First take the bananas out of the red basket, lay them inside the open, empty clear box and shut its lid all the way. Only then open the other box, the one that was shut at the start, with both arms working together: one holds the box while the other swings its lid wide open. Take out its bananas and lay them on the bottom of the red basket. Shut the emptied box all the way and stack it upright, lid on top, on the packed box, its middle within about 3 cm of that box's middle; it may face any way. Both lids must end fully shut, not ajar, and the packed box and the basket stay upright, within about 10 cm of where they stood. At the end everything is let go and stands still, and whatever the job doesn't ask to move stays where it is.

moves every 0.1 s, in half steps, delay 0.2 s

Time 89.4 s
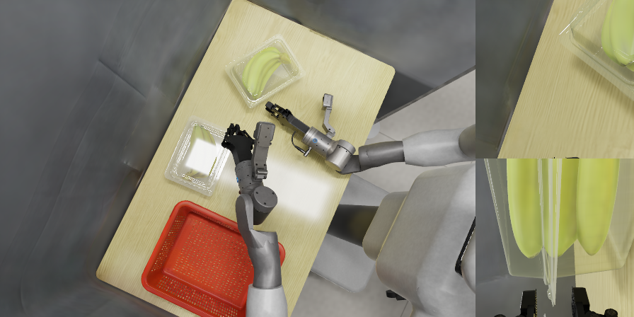C584 R525758318421511560509599493024e647713280 L500733300480553583590544494008e519691166

L510512531497530526500
L509514528495530525500
L507512527496528523500e490490529
L507510527498528524500e493492528
L508512526498528524500
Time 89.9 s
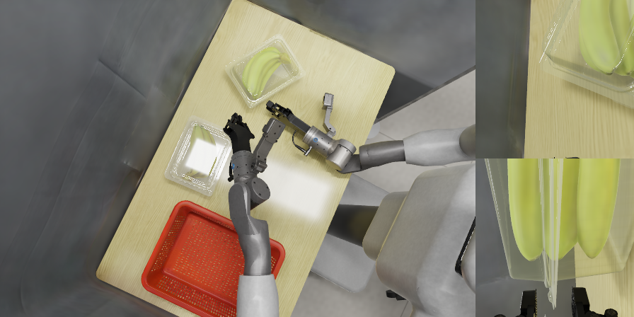C584 R525758319421511560509599493024e647713280 L502736308491551585573562471008e515686172

L507512525498528524500
Re499500513 L505512524498530524500
Re499500513 L505514524495530525500
R496494500 L505512524495528525500
L507510525498528524500
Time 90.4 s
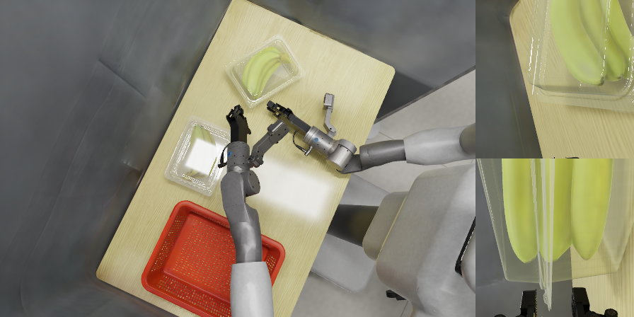C584 R526759319421512561509599493024e647713281 L504739314502552585548574453008e512683179

L507512525498528524500
L505514524498528524500
L506512526498530524500
L505510524496526523500
L502508520498522520500
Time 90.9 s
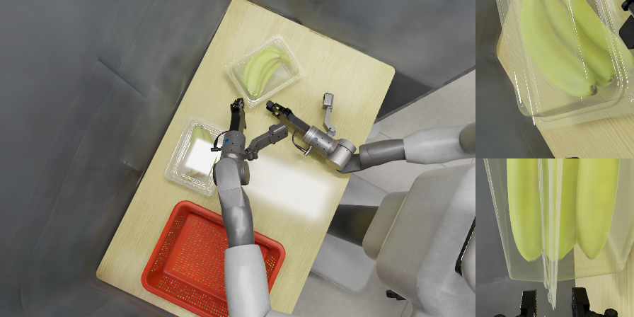C584 R525758319421511560509599493024e647713282 L505742319512556582517580443008e511679189

L504506516498518515500
L504508514498516515492
L505506515498516515492
L505506515499516513500
L504504514498514511500
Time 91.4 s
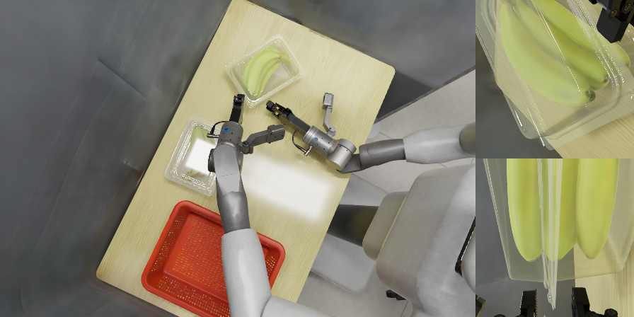C584 R525758319421511560509599493024e647713282 L506744323518560578494580440001e511676197

L502502508499508506500
Le505508503
Le504510498
hold
hold
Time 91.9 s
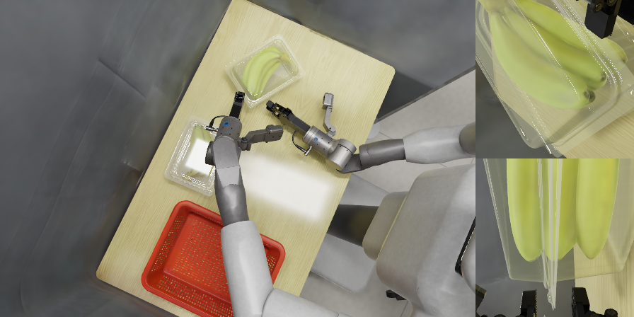C584 R525758319421511560509599493024e647713282 L506745325520562576484579440000e512675201

hold
R492502514
R483504529
R484506532
R489506526
R493506517
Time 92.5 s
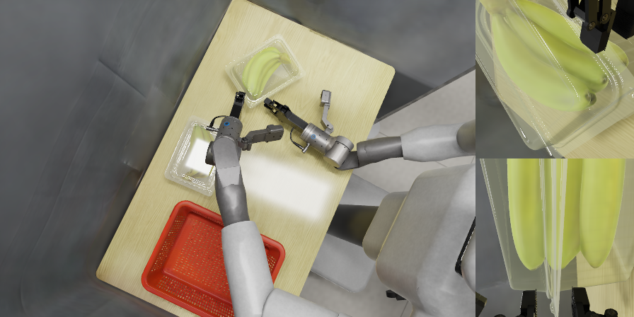C584 R523758322421510560508599493024e645713283 L507745325520562576484579441000e512676201

R496506514
R499506509500500500476
R501506505500500500476
R501504503501500498487
R501504503501500498489
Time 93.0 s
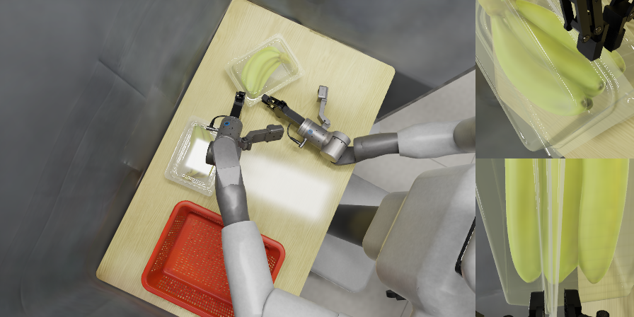C584 R521759324421510560508599493012e644714285 L507745325520561576484579441000e512676201

R502504501500500500489
R502504501500500500489
R512502495500492500490
R521502491498486499490
R537502484499476497490
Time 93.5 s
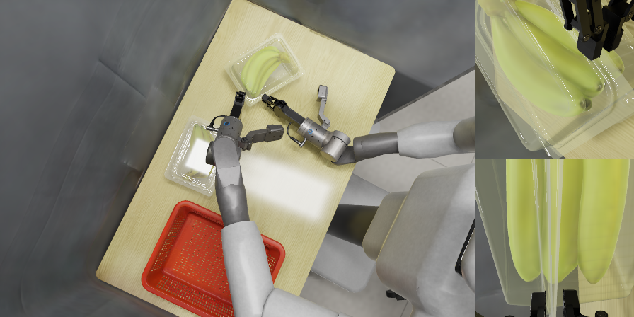C584 R521759325420510559508600494012e645713286 L507745325520561576484579441000e512676201

R545504478501468498490
R552504475501466498490
R553504473500466500490
R551502472498466499490
R552502475498466499490
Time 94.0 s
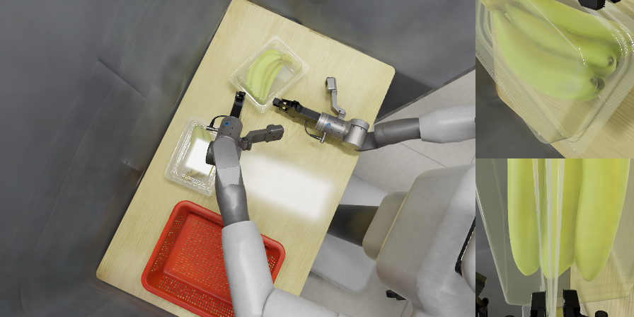C584 R532758320407510536509600496012e658706297 L507745325520562576484579441000e512676201

R551502476500464500490
R552502477501464498490
R552504477501466498490e527464534
R552504475501466498490e520466530
R539504485501478498490 L504528500500506500500
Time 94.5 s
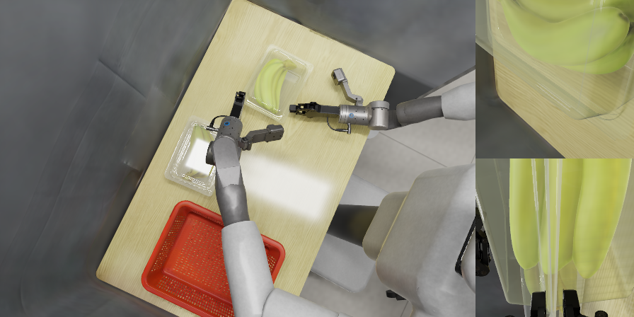C584 R544758313401510505510599499012e666696308 L507745325520562576484579441000e513676201

R524504495501488498490 L510550499500510500500
R513504494500492500490 L511560497498508499500
R510504494500494500490 L505542499498506499500
R506504494 L502532501
R505504496 L499528502
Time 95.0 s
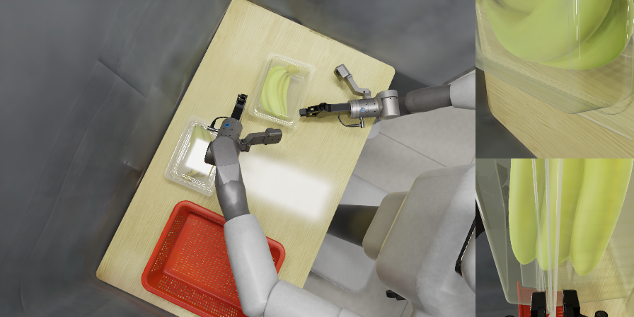C584 R549758312401510494510599501012e669692312 L509753326524561575481579442000e515679205

R503504495 L502528501
R502502497 L500524500
R502502497 L500518500
R502504497 L500512500
R502502497500498500514 L500512500
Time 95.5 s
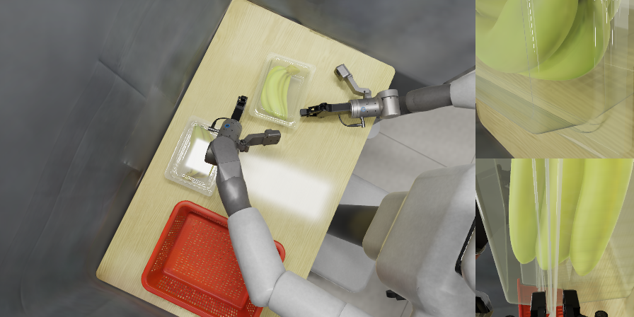C584 R549758312401510493510599501012e669692312 L509759326525561575481579442000e519681209

R502502497500498500512 L500514500
R500500500500500500510 L501516498
L501512498
L501508498
L500502500
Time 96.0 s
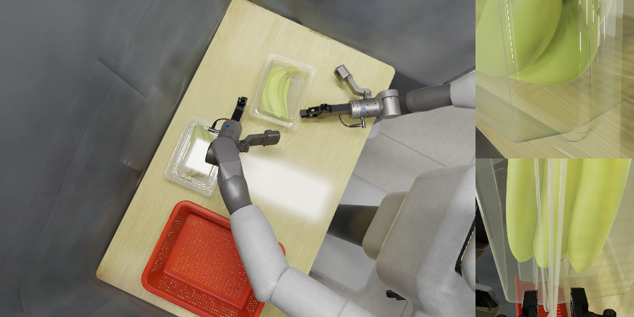C584 R550759311401511492510599501022e669692312 L509762326525561575481579442000e521682211

hold
hold
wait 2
R501500498500516500500 L515504502500504500500
R500500496500532500500 L530506504500506500500
R505502484496538500500 L524504502
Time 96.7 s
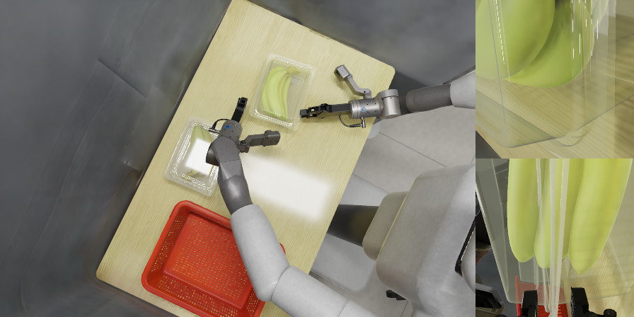C584 R549759312401510494510599501023e669692311 L509762326525562575480579442000e521682212

R504502486496538500500 L511502502
R499502490498532499500
R492502493498524499500
R489502496500512500500 L508502498
R486502496 L515502495
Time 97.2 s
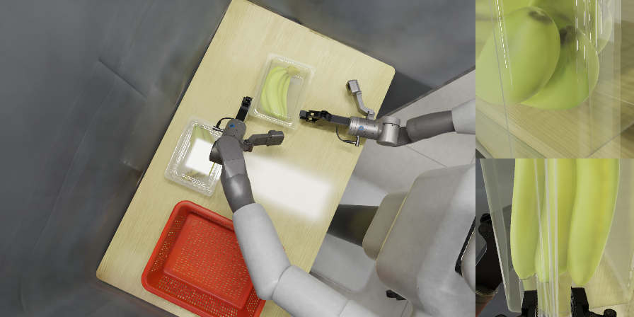C584 R549759311404511524510599498023e672697299 L513763327527561574479579442000e521683212

R486502501 L518502492
R483502502 L526502492
R482500503 L535502492
R482500503 L545502494500506496500
R486496504500500500508 L550502497500508496500
